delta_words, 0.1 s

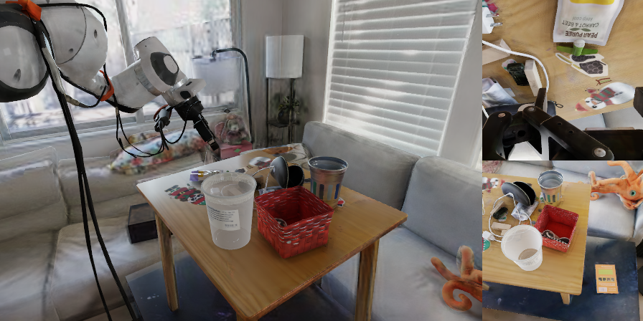R -91 300 866, 48 87 10, -19 -1 98, 88. Camera 419, -1 38 92, 100 3 0

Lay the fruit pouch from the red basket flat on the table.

done
